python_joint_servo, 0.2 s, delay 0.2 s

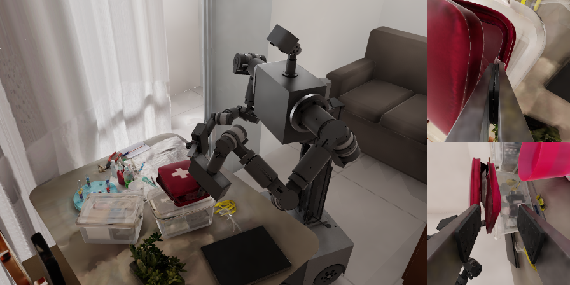R joints 102 -92 46 99 16 -27 -98, 438 -32 135, 64 75 -15, -9 -11 -99, 37. L joints -144 -73 132 -97 -57 102 98, 484 246 173, 17 -34 -92, -42 82 -38, 0. Camera 795 1238 1120, -28 -77 -56, -94 34 0
right.servo_j([1.783, -1.606, 0.808, 1.727, 0.275, -0.480, -1.712])
right.gripper.move(0.037)
left.servo_j([-2.510, -1.281, 2.298, -1.699, -0.991, 1.779, 1.707])
left.gripper.move(0.000)

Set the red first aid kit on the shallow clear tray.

right.servo_j([1.778, -1.639, 0.784, 1.649, 0.274, -0.377, -1.740])
right.gripper.move(0.034)
left.servo_j([-2.438, -1.140, 2.108, -1.835, -1.103, 1.746, 1.774])
